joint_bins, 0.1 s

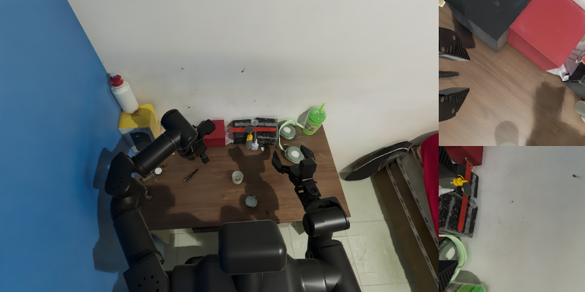R joints 7 -8 -12 -159 -17 73 3, 481 -242 232, 95 12 -29, 13 -99 2, 108. L joints -91 30 -80 -82 70 89 -13, 525 123 108, 12 -9 -99, -80 -60 -5, 40. Camera 8 60 1146, 48 -2 -88, -7 -100 -1

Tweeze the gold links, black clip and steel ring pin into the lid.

128 128 128 128 128 128 128 255 123 127 118 132 138 128 133 95
